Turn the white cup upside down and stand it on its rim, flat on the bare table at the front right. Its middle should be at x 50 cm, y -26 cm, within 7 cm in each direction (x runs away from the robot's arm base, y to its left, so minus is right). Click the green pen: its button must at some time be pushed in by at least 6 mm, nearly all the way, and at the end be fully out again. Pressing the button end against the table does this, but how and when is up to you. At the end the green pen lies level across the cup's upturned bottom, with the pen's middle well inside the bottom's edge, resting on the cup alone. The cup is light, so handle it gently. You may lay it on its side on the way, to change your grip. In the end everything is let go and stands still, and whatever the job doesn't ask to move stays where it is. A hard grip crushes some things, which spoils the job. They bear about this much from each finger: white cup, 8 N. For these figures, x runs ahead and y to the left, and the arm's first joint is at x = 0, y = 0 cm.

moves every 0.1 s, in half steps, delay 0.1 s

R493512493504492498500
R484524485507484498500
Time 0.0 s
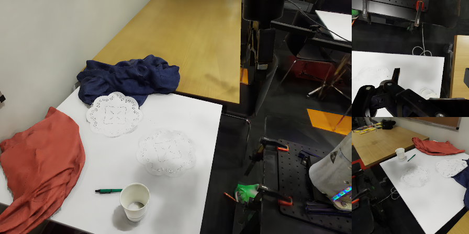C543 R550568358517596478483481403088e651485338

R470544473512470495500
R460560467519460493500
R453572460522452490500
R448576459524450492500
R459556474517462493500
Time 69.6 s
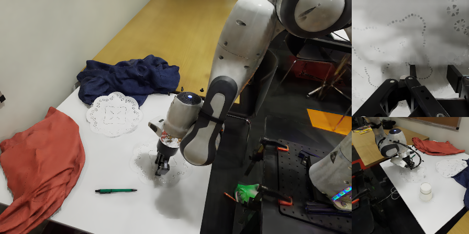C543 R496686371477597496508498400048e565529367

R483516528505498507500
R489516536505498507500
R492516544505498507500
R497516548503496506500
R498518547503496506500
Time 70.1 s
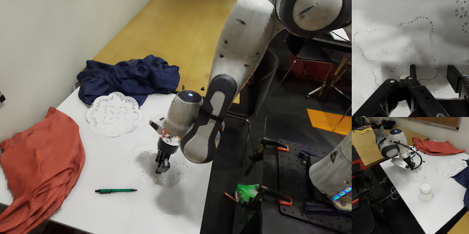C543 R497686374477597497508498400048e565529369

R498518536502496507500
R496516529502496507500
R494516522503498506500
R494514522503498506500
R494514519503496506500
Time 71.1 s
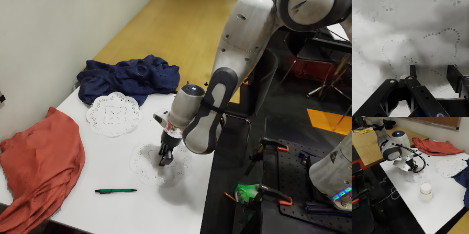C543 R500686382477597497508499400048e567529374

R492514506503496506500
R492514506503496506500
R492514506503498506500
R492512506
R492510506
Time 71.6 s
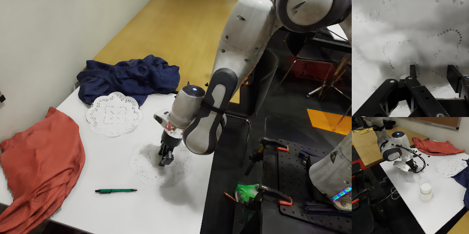C543 R499687382476597497509499400048e567530375

R493508505
R495508506
R496508504
R496508504
R496506504
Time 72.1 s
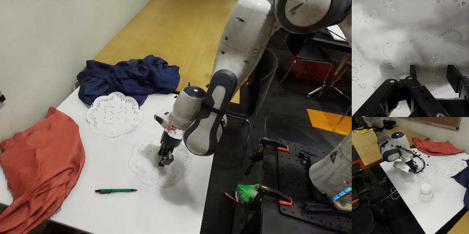C543 R499687382474597498510500400048e567530374

R496506504
R496506504
R496506504
R496506504
R496506504
R496506504
R497494503
R499484501
R496470483500504497500
R491458465500508494500
R484456437499514489500
R477458412498520485500
R478460405498520482500
R477464404499522480500
R477468409500524479500
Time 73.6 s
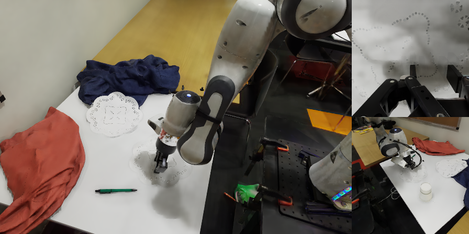C543 R495685371478597498503499400048e564528364

R477470412500526479500
R483472436501522484500
R481474434501522484500
R482478430499524483500
R481480429499526480500
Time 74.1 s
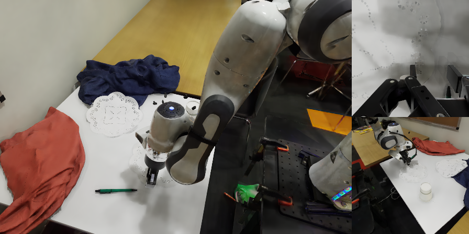C543 R490684356486599500493499400048e561528346

R478490423499524483500
R476502425499520486500
R483516444499516489500
R491526465501512490500
R496526486501510493500
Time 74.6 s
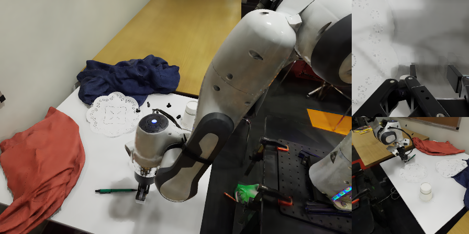C543 R486684343492600500484499401048e560530336

R498520496501510493500
R499510499500508494500
R500508497500508494500
R504508501500508494500
R509508505501506493500
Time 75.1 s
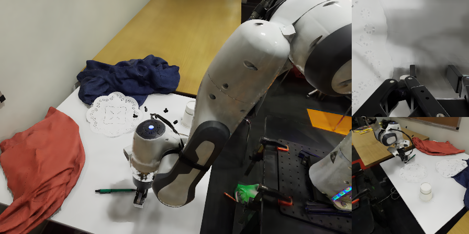C543 R485687342493600500483499402049e559533335

R512508514501506493500
R517508523501506493500
R522508533501506493500
R500500500500500500500
R500500500
R500500494
R500500494
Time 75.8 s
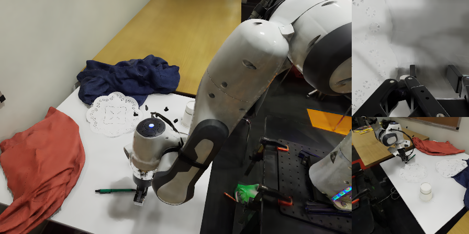C543 R485687344492600501482499402049e559533336

R500500494
R501500499
R503502503
R506502508
R508502515
R512504522
R516504528
R520504532
R524504533
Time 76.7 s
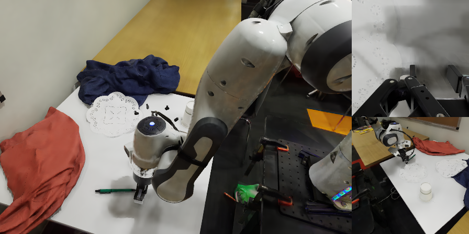C543 R485687346492600501483499401049e558533337

R529504534
R531504534
R536504535
R539504535
R540504536
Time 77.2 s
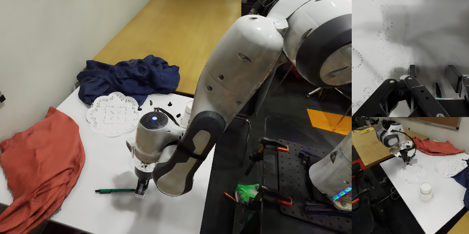C543 R485687350491600500483499402049e558533340

R500500500500500500500
R500500500
R500500494
R500500494
R500500494
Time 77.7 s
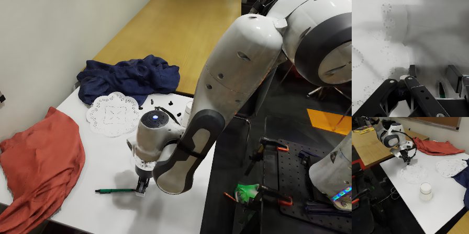C543 R485687351490600501483499401049e558533341

R500500494
R500500494
R500500494
R500500494
R501500496
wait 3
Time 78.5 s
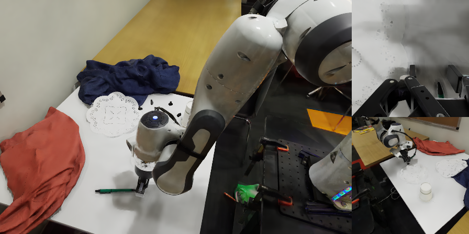C543 R485687351490600500483499401049e558533341

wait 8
R506500503
R509500505
R513498509
R518498513
R522498520
R527498527
R531498534
R535498539
R535498539
R535498539
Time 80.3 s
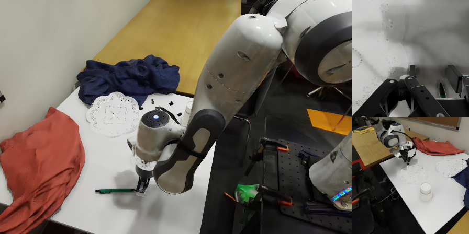C543 R485687352490600501482499402049e558533341

R534498536
R534498534
R533498532
R533498532
R500500500500500500500
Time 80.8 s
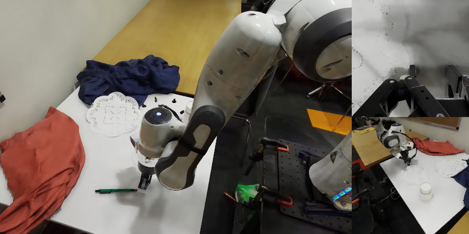C543 R487687355490600501481499402049e559532343

hold
hold
hold
hold
hold
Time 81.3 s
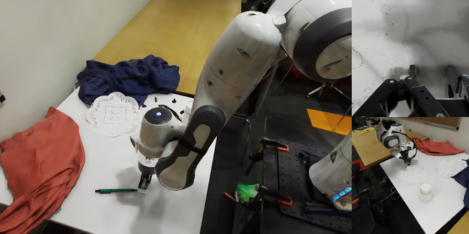C543 R487687355490600501481499402049e559532343

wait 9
R501498501
R504498504
R507496507
R510494509
R514494515
R517494520
R520494523
R523494529
R526494531
R527494533
R526494528
R524494524
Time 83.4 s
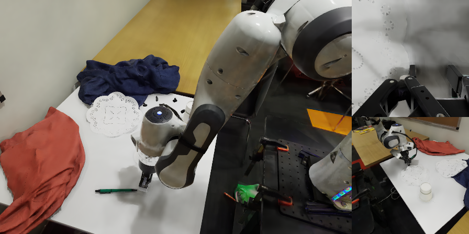C543 R487687356490600501480499402049e559532343

R522494520
R521494519
R522494517
R519494515
R515494511
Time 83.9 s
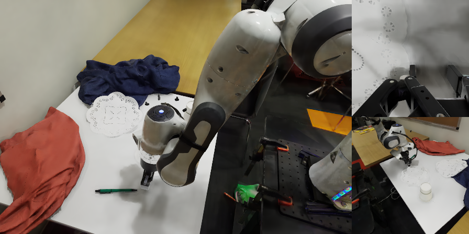C543 R489687358490600501481499402049e559531344

R507494504
R506494500
R503494500
R503494500
R501494499
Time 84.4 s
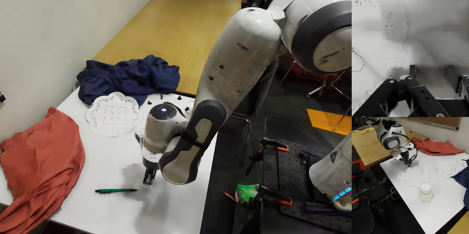C543 R490687359490600501481499402049e559531345

R499494499
R497494497
R497494497
R494494497
R494494497
R494494497
R496494499
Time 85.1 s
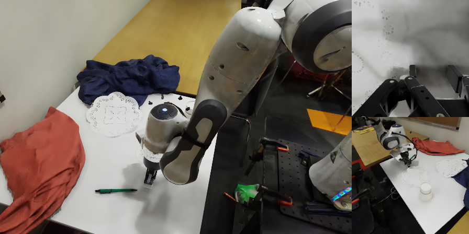C543 R491687359490600501481499402049e559531346

R494494500
R496496502
hold
hold
hold
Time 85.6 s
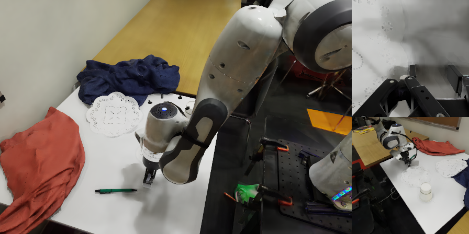C543 R490686359490599501481499402049e560530345

hold
hold
hold
hold
hold
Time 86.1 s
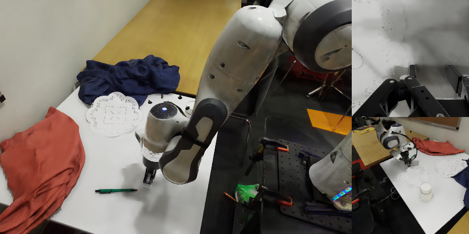C543 R490686359490599501481499402049e560530345

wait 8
R499486499
R496472496
R475456486500494503500
R456440477502490507500
R436442466502482510483
R421450459502478513483
R417462458502476513486
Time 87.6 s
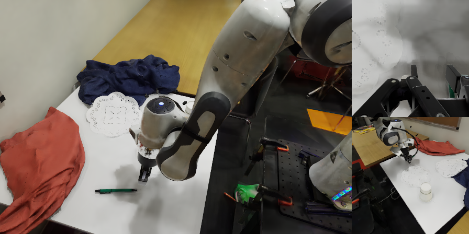C543 R484680357486599501486499401040e561527345

R410476457501474514500
R406486458502472515500
R415496463501476514500
R422518470501480511500
R434536475501484511500
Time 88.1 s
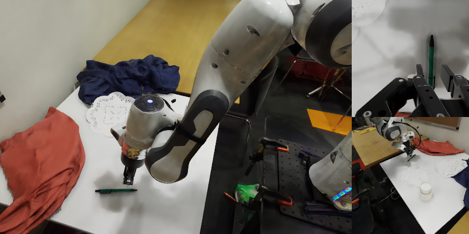C543 R470673350478598499501500400031e561528343

R447540482500488508500
R460546488500492506500
R467546492500496506500
R473544494500496506500
R476536494500498506500
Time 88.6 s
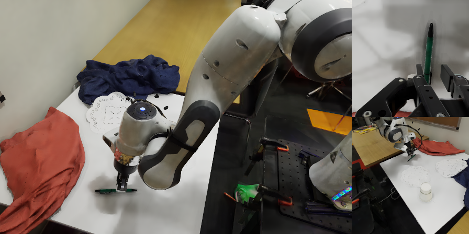C543 R465678348477597499507500400031e558533343

R476532494499498507500
R476528494499498507500
R476528494499498507500
R476526494499498507500
R476526494499498507500
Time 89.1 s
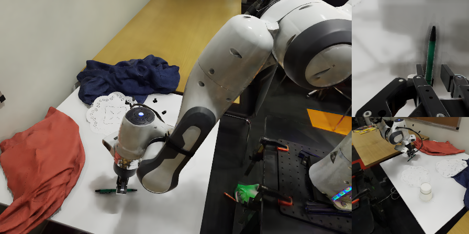C543 R465682348478597499507500400031e557537343

R476526494499498507500
R477522496499498507500
R478516494499500507500
R478512494499500507500
R478510494499500507500
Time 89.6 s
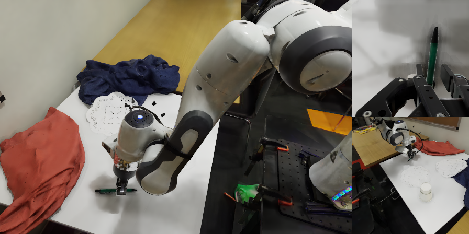C543 R465684348478597499508500400031e556539343

R481510494499500507500
R481510494499500507500
R484510494499500507500
R490510496
R493506499
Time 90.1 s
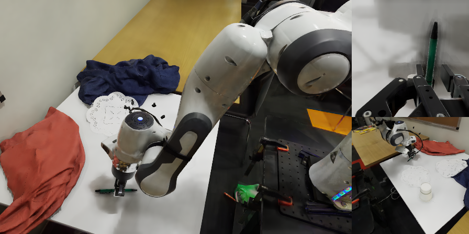C543 R463685347475597498507500400031e556541343

hold
hold
R500496500
R501496499
R504496498
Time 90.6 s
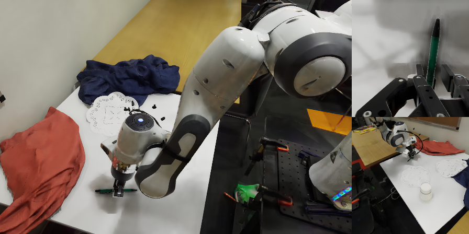C543 R462686347474597498508500400031e555542344

R504498498
R504498498
R504498501
R504498501
R504498501
R504498501499500499469
R504498501499500499469
R504498498499500499472
R504498498500500500483
R504498498501500499491
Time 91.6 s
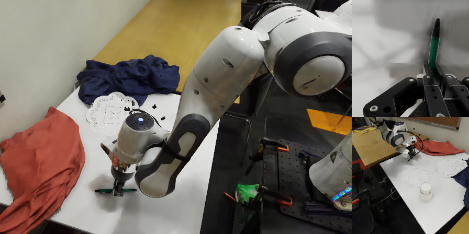C543 R462686347474597498508500400010e555542344

R504498498501500499491
R504498498501500499491
R504498498
R504498498
R504498498
R503498500
R504484501501506493491
R504470504499514489491
R504458504497524479491
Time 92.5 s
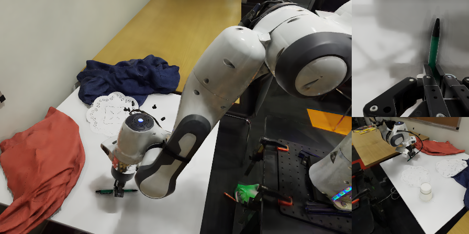C543 R462686347475597498507500400010e555541343

R506450503497534473491
R504452501496540469491
R501460501495542466491
R500470503495544466491
R499478504495544466491
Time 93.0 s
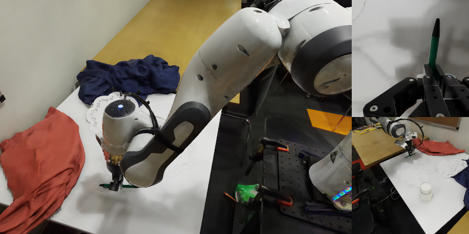C543 R466677347493600499488498401010e557535339

R496484507493544466491
R496486507493544466491
R492492509488544468491
R489500509487546470491
R486508512483546471491
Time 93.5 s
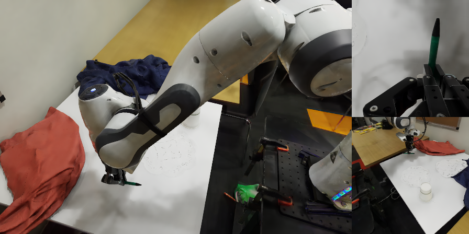C543 R469669346514599491463497407010e557536339

R487512515480546471491
R487512515479546473491
R486512512479546473491
R486510509479546473491
R486510509477546471491
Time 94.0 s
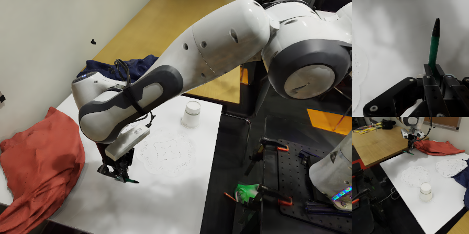C543 R471666347527592473439495421010e555543346

R486508509477546471491
R488508511477546471491
R488510511476546473491
R489512512476546473491
R489514512473546479491
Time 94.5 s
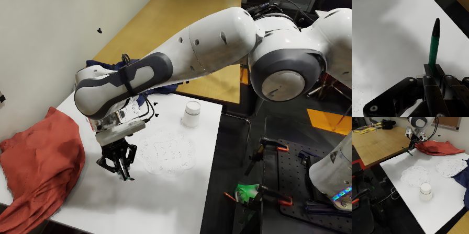C543 R472663346533581452420496440010e554552355

R489514512471546482491
R491514513469546483491
R494512513467546483491
R495510514465546485491
R498510511465546485491
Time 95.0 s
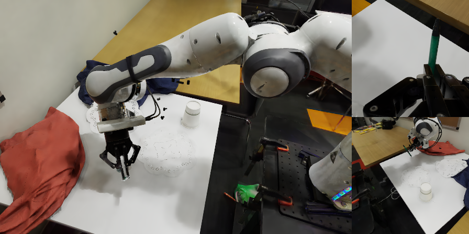C543 R472663346525567430407494462010e555558364

R501510511465546485491
R505510510464546483491
R505510510464546483491
R505512510465548485491
R502520510467548486491
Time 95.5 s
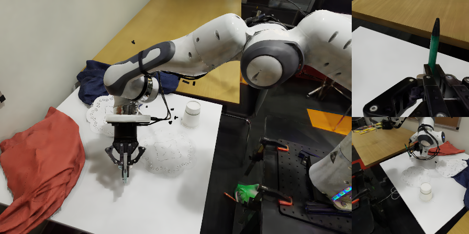C543 R472661346508547412401494488010e558560373

R501526511467548489491
R499534510473542492491
R498540511477536496491
R498548511484526497491
R495552512491518498491
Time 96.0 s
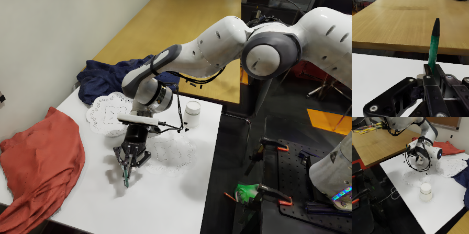C543 R473663346488528405401499512010e561560379

R493546510497512497491
R491546513500508497491
R489542515501506499491
R487544518501506499491
R487544518503506500491
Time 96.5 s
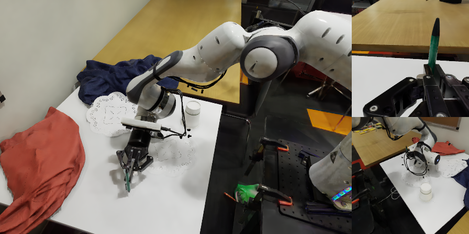C543 R473667345485525404401500516010e562563381

R487548518503506500491
R488548519503506500491
R488544519503506500491
R488540519501506499491
R487536518501506499491
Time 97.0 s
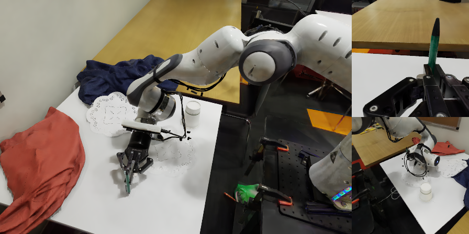C543 R473669345485525404401500516010e562566381

R487532518501506499491
R488530519503506497491
R488528519503506497491
R491528519503506497491
R494526516503504497491
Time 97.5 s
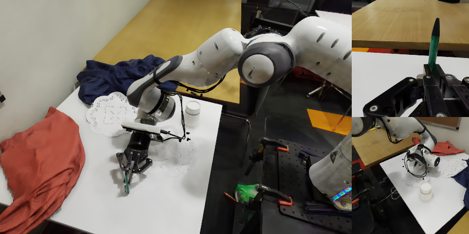C543 R472670346483524404401499517010e562568381

R498522511
R500516506
R503510503
R506510500504498498491
R506508500
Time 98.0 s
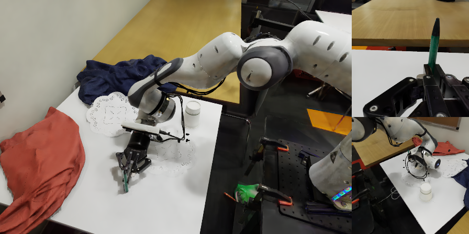C543 R471672348481524405402500519010e563571382

R506508500
R506506500
R506506500
R506506500
R506506500
R506506500
R506506500
R506506500
R506508500
R506512500
R506514500
R506516500
R506516500
R506516500
R506516500
R506516500
R506516500
R506516500
R506516500
R506516500
R506516500
R506516500
R507516498
R507516498
R507516498
R509498502507498498491
R512480505510498498491
R518462516522498496491
R525444526532500494491
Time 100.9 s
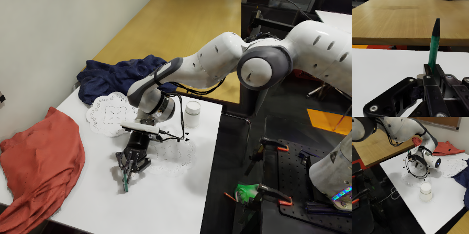C543 R471672348482526405402500519010e563569381

R539436535543498491491
R553428540552498487491
R563422538553498486491
R571420535554498484491
R577418531552498485491
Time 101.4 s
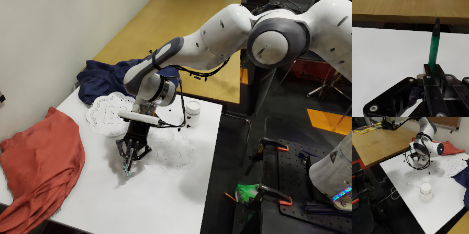C543 R471668358483553417402498519010e562550378

R582418531552498485491
R588422539547500486491
R595428548543500488491
R588438536531502490491
R590446541525502490491
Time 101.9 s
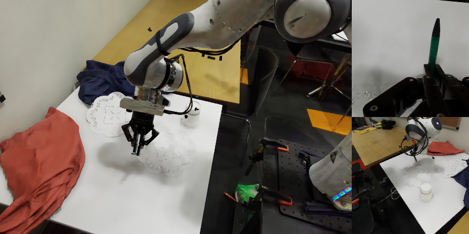C543 R478660370488579440402498517010e565529368

R592454545522502490491
R593458552525502490491
R580460531515502492491
R578458530515502492491
R580458534517502493491
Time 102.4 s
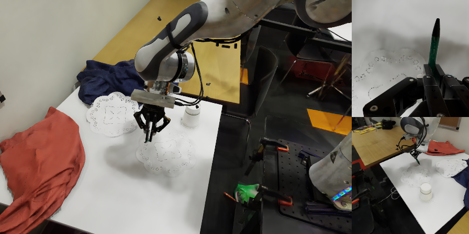C543 R488657383491589456402498518010e569519364

R586460545521502492491
R577462529515502492491
R578460530515502492491
R580460534517502493491
R587460544519502493491
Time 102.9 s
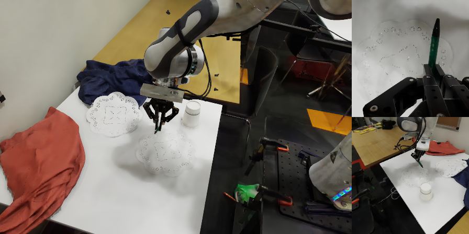C543 R496655396493595471402498517010e572514362

R578464527514502494491
R581466527514502494491
R582468531515504492491
R587468541518504492491
R578470524512504492491
